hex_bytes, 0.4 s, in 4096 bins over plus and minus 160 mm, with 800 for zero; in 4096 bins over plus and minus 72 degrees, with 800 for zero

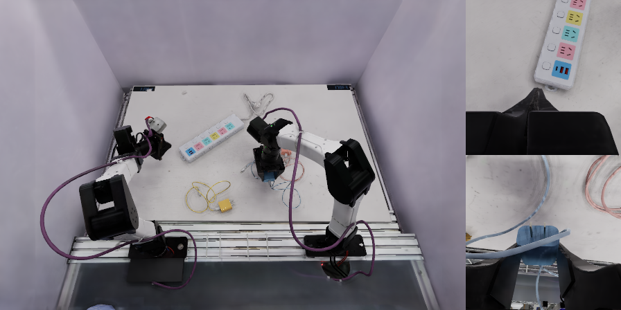R 113 867 425, -3 100 4, 99 2 14, 42. L -269 829 546, 54 44 72, 80 -2 -59, 0. Camera 946, -2 86 51, 100 2 0

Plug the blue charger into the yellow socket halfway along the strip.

8FB4069628017FDAAAFFF800800800800800800FFF
